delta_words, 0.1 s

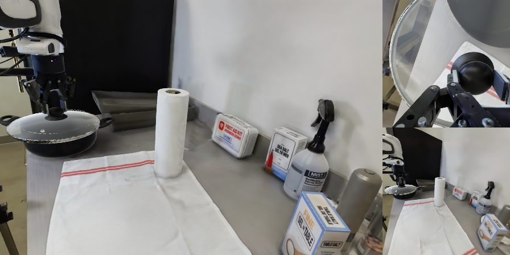R -386 251 641, -1 100 -2, 56 2 83, 47. Camera 448, 4 39 92, 100 -9 0

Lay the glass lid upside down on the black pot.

R left 15 up 2 away 52 tipaway 1 cw 10 tipright 1 close 40
